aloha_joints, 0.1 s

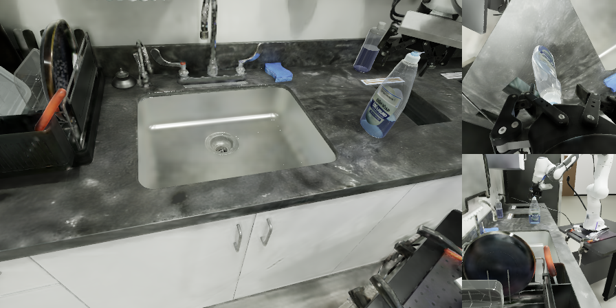R joints -22 -8 2 -135 -16 138 56, 488 -215 195, 12 -25 -96, 91 41 1, 87. Camera 260 517 483, 53 -45 -71, -59 -81 7
[-0.384, -0.135, 0.030, -2.357, -0.282, 2.413, 0.981, 0.99]

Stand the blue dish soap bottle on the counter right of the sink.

[-0.381, -0.152, 0.033, -2.349, -0.276, 2.378, 0.976, 1.00]
